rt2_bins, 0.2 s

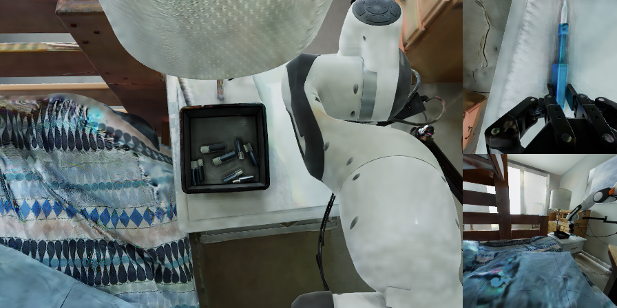R 543 -424 86, -22 3 -98, 15 99 0, 22. Camera 421 -84 1034, 19 -10 -98, -51 -86 -1

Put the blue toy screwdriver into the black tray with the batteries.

0 129 128 128 129 127 128 255
